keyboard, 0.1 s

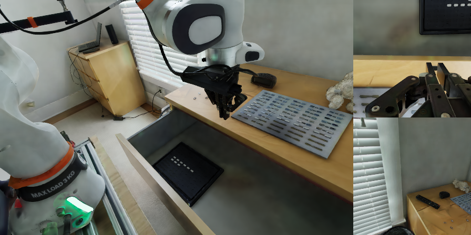R 96 341 432, 3 100 1, -65 1 76, 12. Camera 407, -10 60 79, 99 16 0

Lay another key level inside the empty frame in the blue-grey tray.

> d7 w1
